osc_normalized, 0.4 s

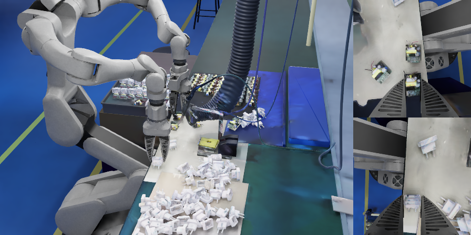R 435 -175 32, -1 0 -100, 100 8 -1, 44. L 445 201 29, 1 -8 -100, -99 11 -1, 35. Camera 820 -1704 1066, -17 86 -48, 98 20 0

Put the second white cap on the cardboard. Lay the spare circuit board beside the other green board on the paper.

[0.000, -0.001, -0.037, -0.005, 0.000, 0.002, 0.02, -0.001, 0.002, -0.022, -0.004, 0.003, 0.001, 0.12]
